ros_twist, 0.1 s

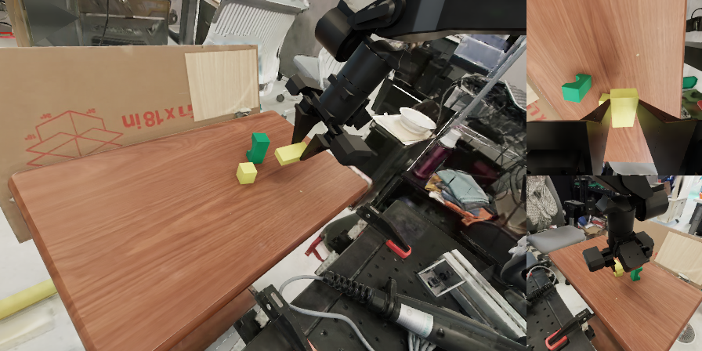R 512 -69 104, 18 13 -98, -96 23 -14, 25. Camera 313 308 367, 43 -64 -64, -64 -71 28

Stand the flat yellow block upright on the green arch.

twist: {linear: {x: 0.072, y: 0.004, z: 0.074}, angular: {x: -0.57, y: -0.27, z: 0.50}}
gripper: {position: 0.000}
